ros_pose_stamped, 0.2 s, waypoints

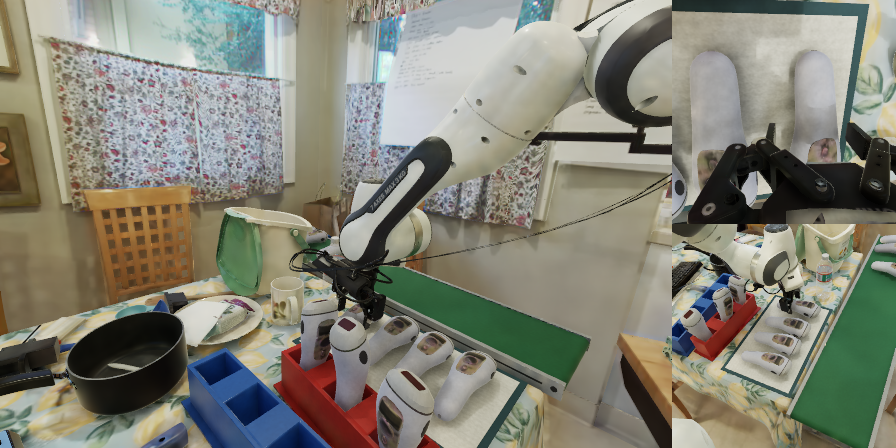R 689 -138 44, 13 -8 -99, 92 -37 15, 75. Camera 456 521 471, 39 -88 -27, -91 -41 4
pose: {position: {x: 0.6885, y: -0.1378, z: 0.0439}, orientation: {x: 0.826, y: 0.559, z: 0.030, w: 0.071}}
gripper: {position: 0.0755}

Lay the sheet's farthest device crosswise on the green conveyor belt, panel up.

pose: {position: {x: 0.6976, y: -0.1338, z: 0.0299}, orientation: {x: 0.829, y: 0.554, z: 0.044, w: 0.065}}
gripper: {position: 0.0753}
